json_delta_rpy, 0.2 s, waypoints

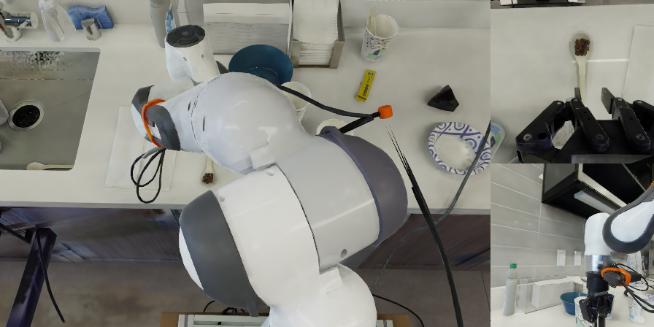R 458 202 72, -5 -1 -100, 4 100 -1, 33. Camera -38 85 954, 45 2 -89, 2 -100 -1

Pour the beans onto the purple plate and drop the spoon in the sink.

{"arm": {"position": {"x": -9.9, "y": -8.2, "z": 10.0}, "rotation": {"roll": 0.5, "pitch": -2.9, "yaw": 3.4}}}
